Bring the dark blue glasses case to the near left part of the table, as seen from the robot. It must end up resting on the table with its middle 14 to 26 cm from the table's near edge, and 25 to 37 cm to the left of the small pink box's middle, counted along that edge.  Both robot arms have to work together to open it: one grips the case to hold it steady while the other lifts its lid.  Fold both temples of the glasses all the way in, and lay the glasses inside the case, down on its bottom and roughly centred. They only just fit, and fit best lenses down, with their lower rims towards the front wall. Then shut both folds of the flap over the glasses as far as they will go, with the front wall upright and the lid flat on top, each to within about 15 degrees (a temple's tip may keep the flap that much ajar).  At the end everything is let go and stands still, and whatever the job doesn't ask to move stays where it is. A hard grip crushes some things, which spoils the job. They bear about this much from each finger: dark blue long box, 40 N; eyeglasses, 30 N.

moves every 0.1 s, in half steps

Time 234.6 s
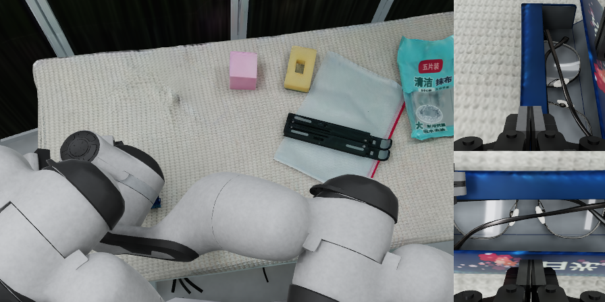C569 R437779325500600500598500518002e536670277 L421784336576564514519498402001e440654281

L500528498
L500528498
L500528498
L500528498
R500500502 L496516500
R499500506 L492504499
R499500506 L484482500
R498500504 L476460501
R497500506 L456428497
R495502508 L445396492
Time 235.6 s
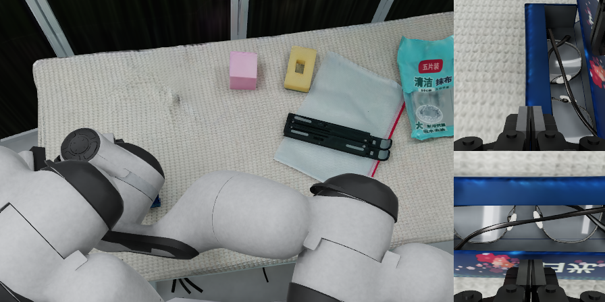C569 R438779326500600500598500517002e536670278 L418781336576564514518499402001e440654280

R494506515 L435384485500498500540
R493508523 L432382478500498502540
R491514529 L446402478500498502540
R490518531 L460422481500498500540
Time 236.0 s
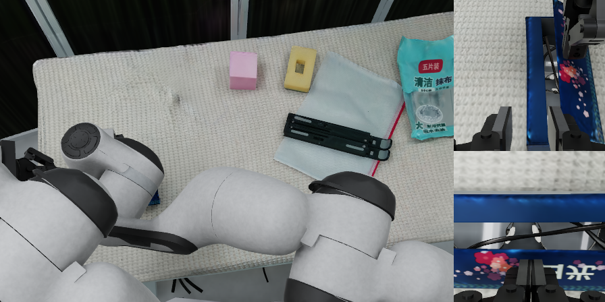C569 R437779329500600501598500517002e536672279 L408767334575564514518500402027e440651276

R489524525 L481448488498498500540
R490526519 L495468491498498500540
R491528511 L503478494498498500540
R491528505 L505480494498498500534
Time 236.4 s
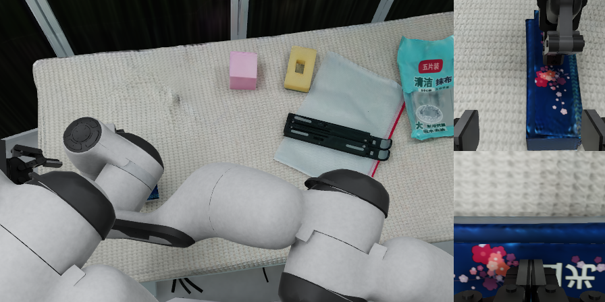C569 R437782333500600501598499517002e535675281 L406765334575564514518500402065e440650275

R492522501 L505480494498498500525
R492518497 L505480494500498500516
R494518497 L505480494500500500506
R494518497 L503482494
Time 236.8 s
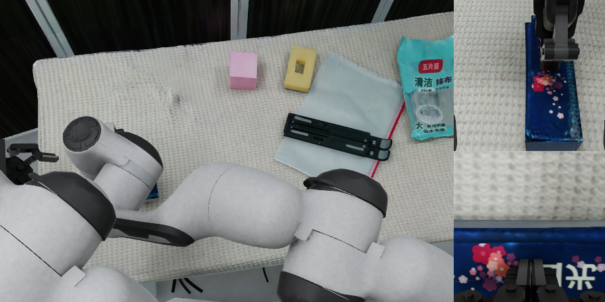C569 R437783333501600501598499517002e535676282 L406763333575564514518500402085e440650274

R494516495 L503488494
R494516495 L502494496
R494516495 L504500496
R494516495 L504504496
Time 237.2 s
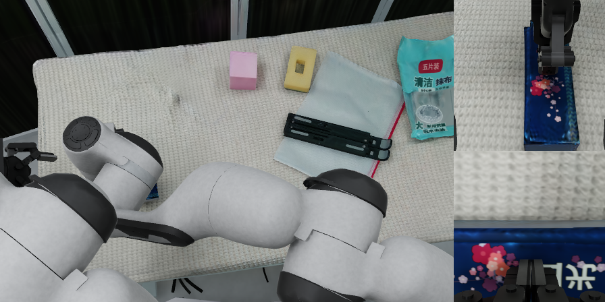C569 R437783333501600501598499517002e535676282 L406762333575564514519500402085e441649274

R494516495 L504506498
R494516495 L502504500
R494516495
R496516496
R496516496
R496516496
R496516496
R496516496
R496516496
R496516496
R496516496 L496502502
R496516496
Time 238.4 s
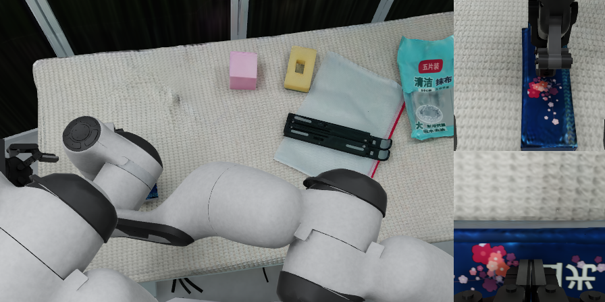C569 R436783334500600501598499517002e534676282 L406762333575564514519499402085e441649274

R496516496
R496516496
R496516496
R496506496
R496496496
R496476496
R498458496
R530436501500498502540
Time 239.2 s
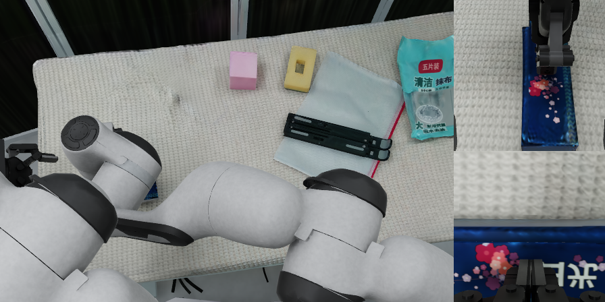C569 R436781334500600501598500518003e535675282 L406762333575564514519500402085e441649274

R566420505500498502540
R612418508500500500540
R648422508498500500540
R671430505498500500540
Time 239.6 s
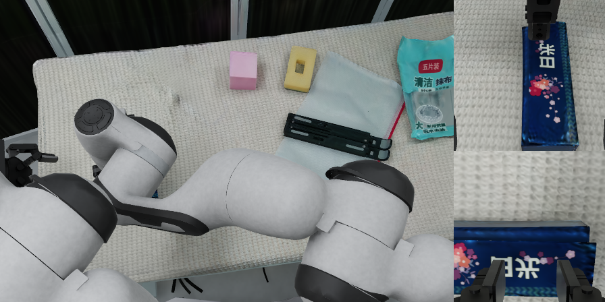C569 R447772338501600501598499518036e542665282 L406762333575564514518500402085e441649274

R681436500500500502540
R672444495500500502540
R658450489502500504536
R629460484502500504527
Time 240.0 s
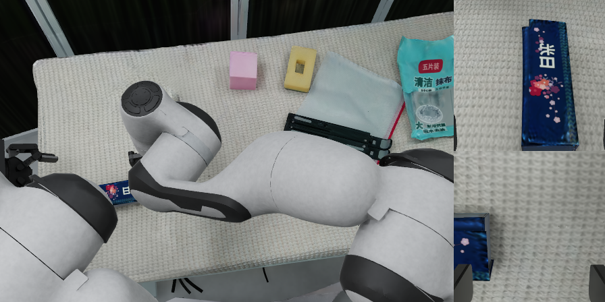C569 R467765341501600500598499518072e554651281 L406762333575564514518500402085e441649274

R602468483502500504518
R570478482502500502509
R546486483
R530492485
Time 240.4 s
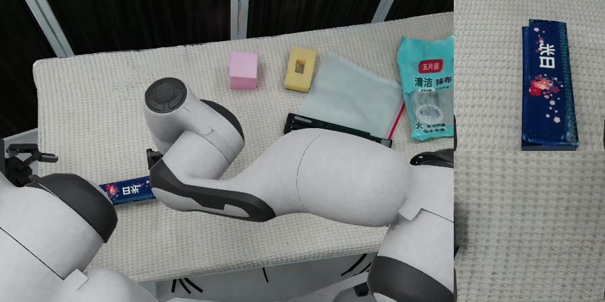C569 R475762340502600500598499518085e560646279 L406762333575564514518500402085e441649274

R522496486
R519496488
R519496488
R517498490
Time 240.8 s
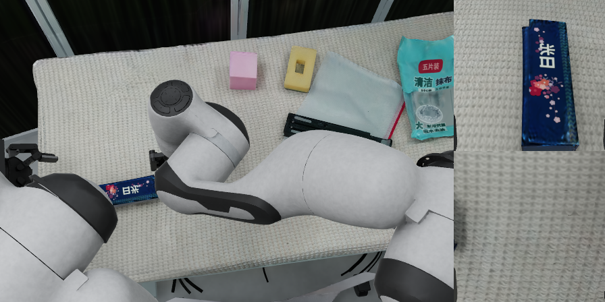C569 R477762340500600501598500518085e562644278 L406762333575564514518500402085e441649274

R513500493
R506502497
hold
R498502502
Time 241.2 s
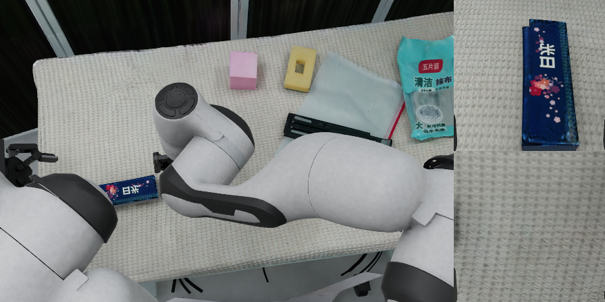C569 R478762339500600501598500518085e563643277 L406762333575564514518500402085e441649274

R496502504
R496502504
R496502504
R496502504
R496502504
R496502504
R496502504
R496502504
R496502504
R496502502
R496502502
hold
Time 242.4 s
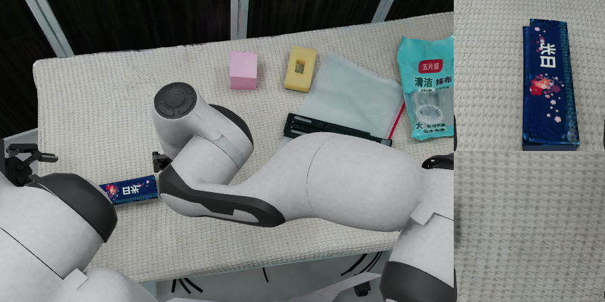C569 R478762339500600501598500518085e563644277 L406762333575564514519500402085e441649274

hold
hold
hold
hold
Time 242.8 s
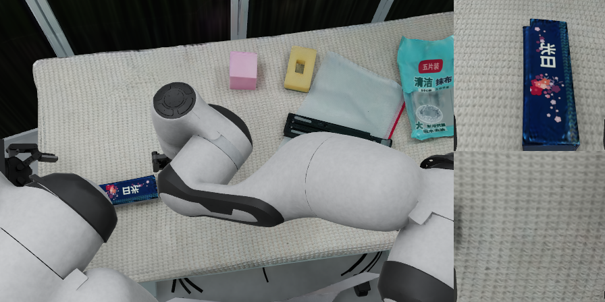C569 R478762339500600501598500518085e562644277 L406762333575564514519500402085e441649274

hold
hold
hold
hold
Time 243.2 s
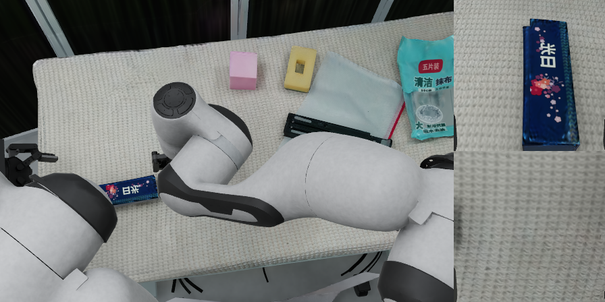C569 R478762339500600501598500518085e562644277 L406762333575564514519500402085e441649274

hold
hold
hold
hold
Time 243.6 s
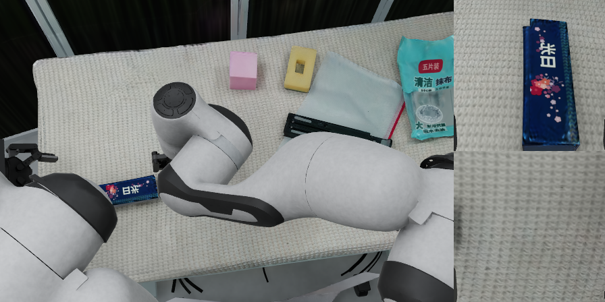C569 R478762339500600501598500518085e562644277 L406762333575564514519500402085e441649274

hold
hold
hold
hold
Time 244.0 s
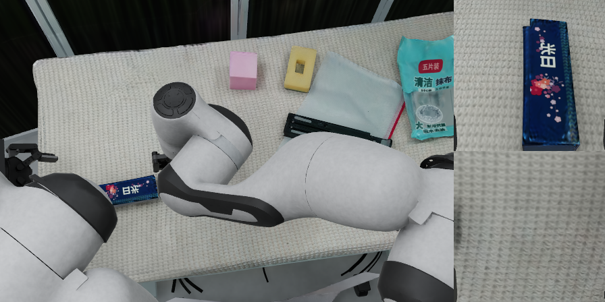C569 R478762339500600501598500518085e562644277 L406762333575564514519500402085e441649274

done
